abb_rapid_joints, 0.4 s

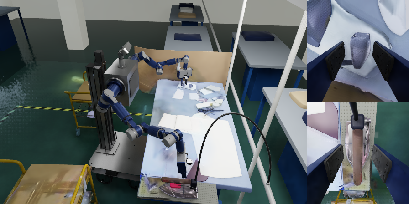R joints -27 58 110 -45 2 105 -43, 630 -621 177, 17 2 -98, 12 -99 0, 47. L joints -119 -51 94 -77 -38 106 59, 489 659 41, 0 0 -100, -81 -58 0, 46. Torso joints 507. Base. Head 6 52. Camera 651 -1523 1284, -18 80 -56, 97 22 0
T_ROB_R: MoveAbsJ [-26.7,58.2,110.0,-45.2,2.4,105.4,-43.4], vmax, fine, tool0;
T_ROB_R: g_MoveTo 47.4;
T_ROB_L: MoveAbsJ [-118.9,-51.0,94.4,-77.3,-37.6,106.2,59.1], vmax, fine, tool0;
T_ROB_L: g_MoveTo 46.1;
Set_torso [507.1];
Set_base [0.0,0.0,0.0];
Set_head [6.0,52.0];

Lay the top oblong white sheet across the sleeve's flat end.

T_ROB_R: g_MoveTo 46.4;
T_ROB_L: MoveAbsJ [-120.7,-50.7,94.5,-78.4,-38.0,109.2,58.7], vmax, fine, tool0;
T_ROB_L: g_MoveTo 37.3;
Set_head [5.9,51.9];
